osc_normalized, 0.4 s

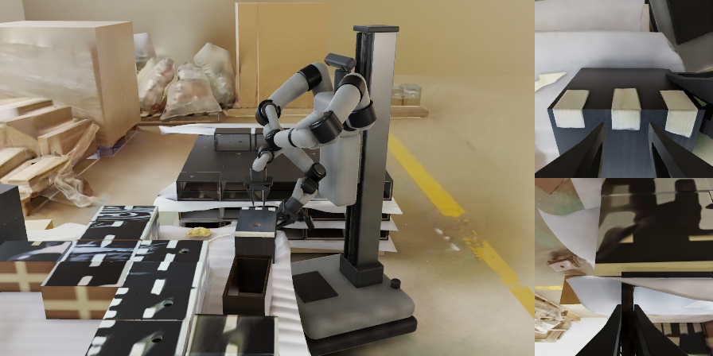R 258 50 39, 56 -22 -80, 37 93 0, 9. L 319 31 134, -1 0 -100, -93 37 0, 35. Camera 852 1648 851, -31 -89 -34, -94 33 0

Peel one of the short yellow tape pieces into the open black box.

[-0.001, -0.002, 0.000, 0.000, 0.000, -0.004, 1.00, 0.006, 0.003, -0.051, 0.000, 0.000, 0.000, 0.21]
